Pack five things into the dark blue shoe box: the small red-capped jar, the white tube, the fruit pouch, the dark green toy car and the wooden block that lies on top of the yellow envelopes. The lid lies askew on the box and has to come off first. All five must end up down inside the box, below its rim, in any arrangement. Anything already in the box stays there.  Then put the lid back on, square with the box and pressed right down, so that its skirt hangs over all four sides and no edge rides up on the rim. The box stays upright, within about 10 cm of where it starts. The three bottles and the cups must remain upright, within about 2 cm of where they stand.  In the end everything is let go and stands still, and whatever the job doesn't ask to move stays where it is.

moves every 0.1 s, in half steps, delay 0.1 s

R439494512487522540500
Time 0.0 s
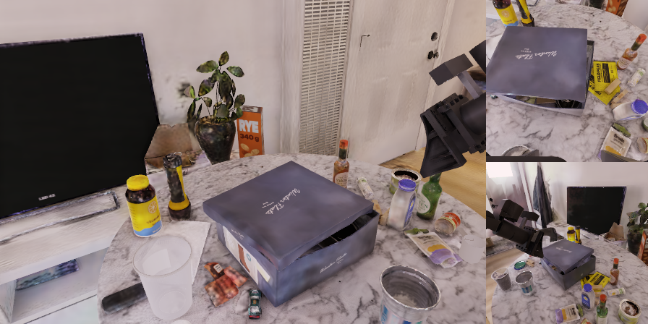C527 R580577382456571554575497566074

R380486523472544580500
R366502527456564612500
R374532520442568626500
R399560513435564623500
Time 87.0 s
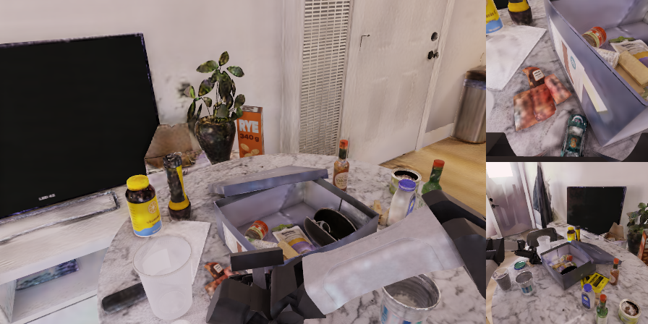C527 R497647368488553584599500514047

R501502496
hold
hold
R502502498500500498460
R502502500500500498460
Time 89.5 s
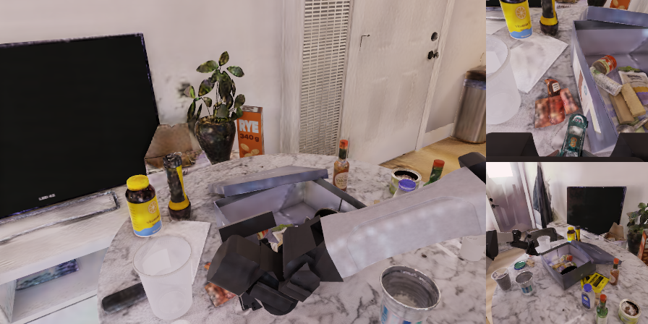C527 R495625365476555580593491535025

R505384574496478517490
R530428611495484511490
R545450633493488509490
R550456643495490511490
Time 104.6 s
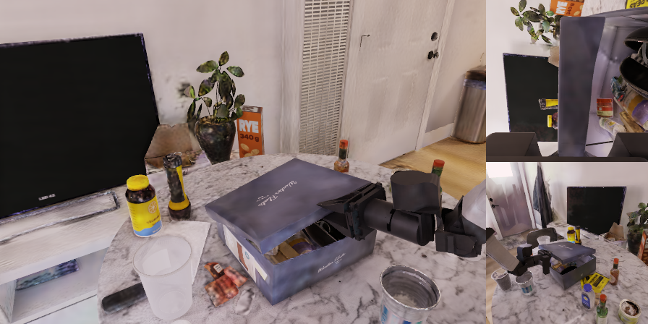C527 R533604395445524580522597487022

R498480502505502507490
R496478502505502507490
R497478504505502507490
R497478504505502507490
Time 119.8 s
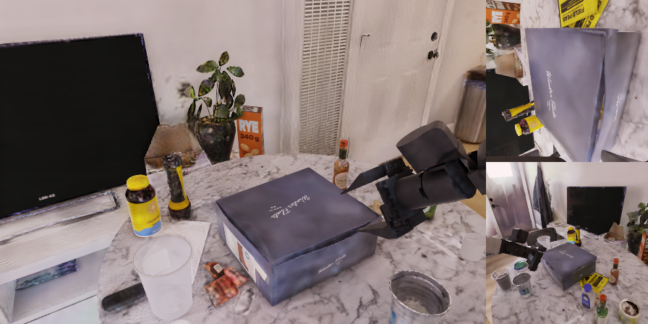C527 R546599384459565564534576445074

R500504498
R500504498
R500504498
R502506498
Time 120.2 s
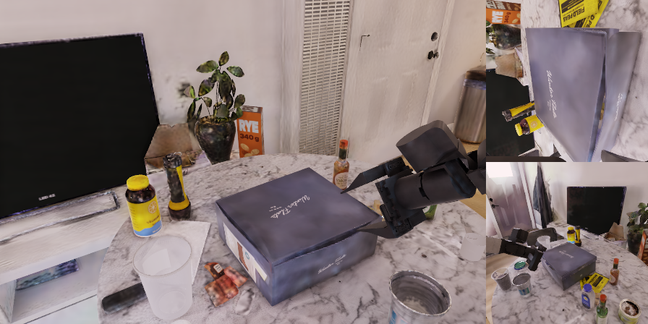C527 R545598384458565564534576445074

R502506498
R502506498
R502506498
R502506498
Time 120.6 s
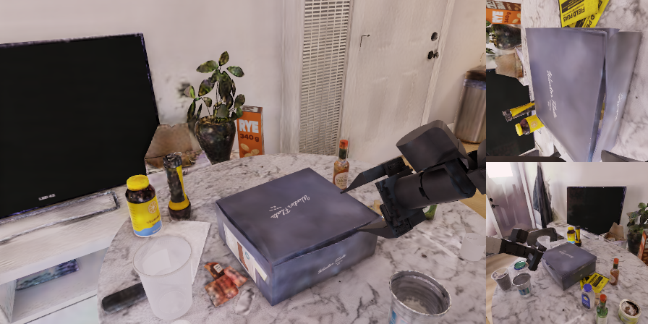C527 R545598384458565564534576445074

R502506498
R502506498
R502506498
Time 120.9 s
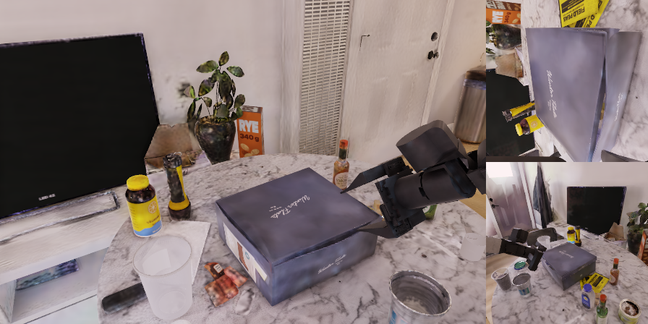C527 R545598384458565564534576445074

done
